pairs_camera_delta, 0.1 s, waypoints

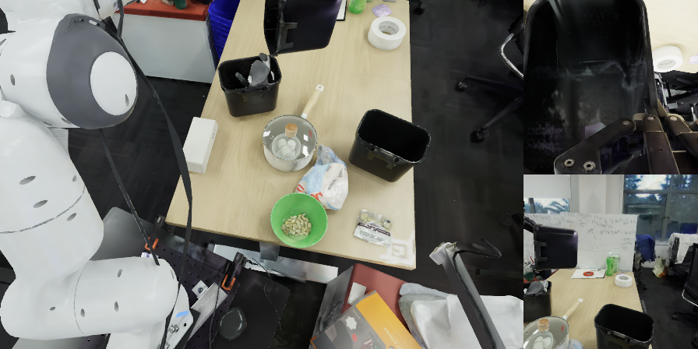R 28 -478 771, 71 18 68, -15 -90 40, 4. Camera 885, -1 -44 -90

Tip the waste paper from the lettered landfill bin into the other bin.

position x=-23 y=+32 z=-28 rotation rx=-5.8 ry=-17.1 rz=+1.3 grip=-4
